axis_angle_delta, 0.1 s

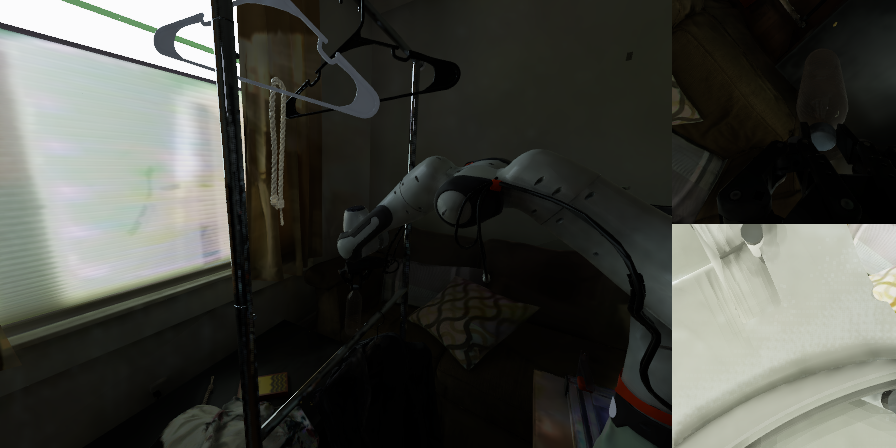R 746 -275 376, 15 -25 -96, 67 74 -9, 30. Camera 198 589 824, 59 -79 -19, -80 -60 0

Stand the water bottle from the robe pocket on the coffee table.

position: 2.0 -2.3 -9.8; rotation: -0.90 0.03 0.44 4.3; gripper: 0.0
